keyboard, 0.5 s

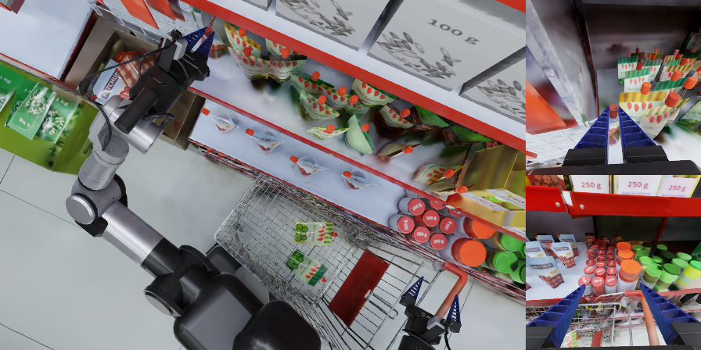R 489 1286 -230, 46 27 85, 88 -3 -47, 103. L -122 1004 389, 55 24 80, 83 0 -57, 18. Camera 1534, 0 100 7, 100 0 0

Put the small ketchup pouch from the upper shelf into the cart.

L> a18 r33 s39 x18
